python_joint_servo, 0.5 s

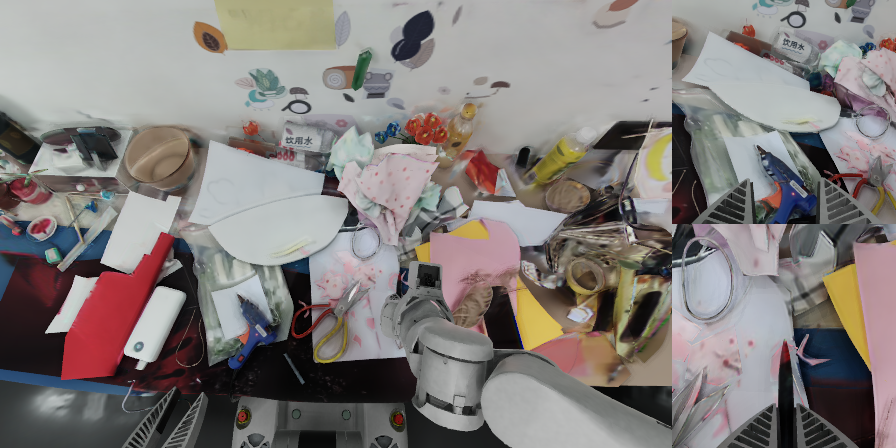R joints 33 -46 -123 -107 152 -11 -56, 573 -162 76, 36 -4 -93, -11 -99 0, 9. L joints 112 -4 -22 -172 -31 73 -7, 392 196 177, 84 -23 -49, -11 -96 26, 42. Camera 459 -28 743, 39 0 -92, 3 -100 1
right.servo_j([0.576, -0.799, -2.154, -1.868, 2.650, -0.196, -0.985])
right.gripper.move(0.009)
left.servo_j([1.958, -0.069, -0.390, -2.998, -0.546, 1.269, -0.120])
left.gripper.move(0.042)

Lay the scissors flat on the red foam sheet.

right.servo_j([0.640, -0.767, -2.242, -1.784, 2.780, -0.103, -0.981])
right.gripper.move(0.000)
left.servo_j([1.576, 0.369, -0.378, -2.712, -1.606, 1.379, 0.773])
left.gripper.move(0.043)
